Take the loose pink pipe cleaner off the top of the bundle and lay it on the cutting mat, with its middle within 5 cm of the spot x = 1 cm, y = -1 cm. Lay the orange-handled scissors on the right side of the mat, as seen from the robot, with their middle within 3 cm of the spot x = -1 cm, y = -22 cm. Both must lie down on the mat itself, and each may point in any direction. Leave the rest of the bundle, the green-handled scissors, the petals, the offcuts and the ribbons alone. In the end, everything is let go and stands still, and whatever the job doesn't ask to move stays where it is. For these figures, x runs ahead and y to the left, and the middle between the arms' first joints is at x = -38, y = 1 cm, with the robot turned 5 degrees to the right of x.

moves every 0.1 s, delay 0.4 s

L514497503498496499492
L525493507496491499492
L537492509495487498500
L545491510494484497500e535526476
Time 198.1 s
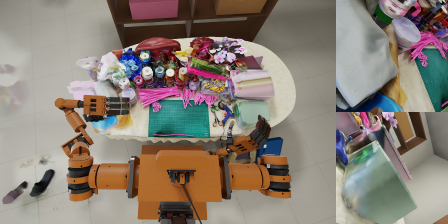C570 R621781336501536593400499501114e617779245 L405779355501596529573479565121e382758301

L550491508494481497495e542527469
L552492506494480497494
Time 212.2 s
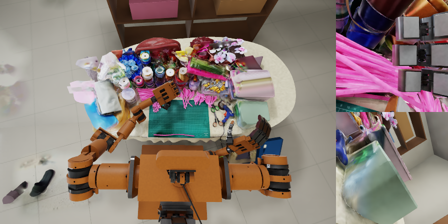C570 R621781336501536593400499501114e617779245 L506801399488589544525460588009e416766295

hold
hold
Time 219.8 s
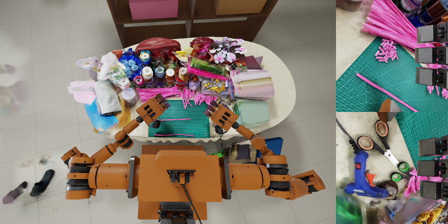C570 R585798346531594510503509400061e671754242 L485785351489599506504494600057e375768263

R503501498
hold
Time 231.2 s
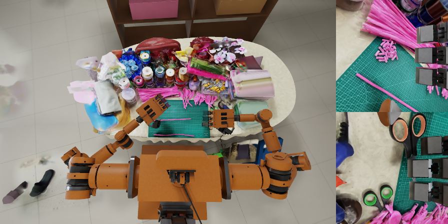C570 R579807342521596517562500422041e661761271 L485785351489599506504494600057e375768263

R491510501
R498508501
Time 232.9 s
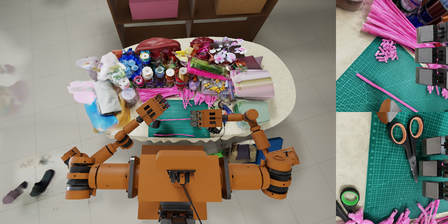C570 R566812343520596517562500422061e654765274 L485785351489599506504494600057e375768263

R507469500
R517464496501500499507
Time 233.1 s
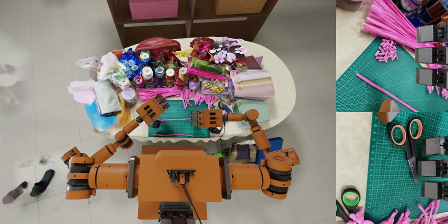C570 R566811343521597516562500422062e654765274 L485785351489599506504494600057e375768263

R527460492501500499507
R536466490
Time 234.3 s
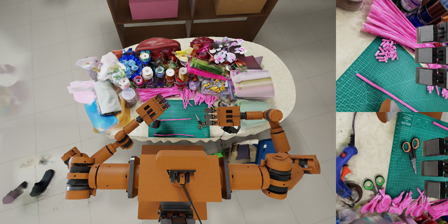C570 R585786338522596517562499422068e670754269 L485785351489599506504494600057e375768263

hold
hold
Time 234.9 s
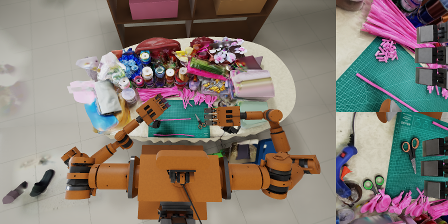C570 R585786338522596517562499422068e670754269 L485785351489599506504494600057e375768263

done
